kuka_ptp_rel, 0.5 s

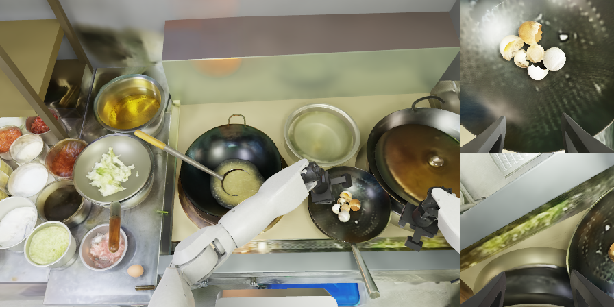R joints -68 -85 88 104 21 38 70, 454 -502 207, -5 -5 -100, 49 87 -7, 57. L joints 49 0 -62 -64 -9 46 60, 597 -262 153, 1 -47 -88, -100 -1 -1, 51. Camera 73 54 1372, 50 2 -87, 0 -100 -2

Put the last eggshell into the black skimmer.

L: PTP_REL {A1 0.15, A2 0.04, A3 -0.04, A4 0.04, A5 0.14, A6 0.01, A7 0.05}
L: GRIP(50.9)
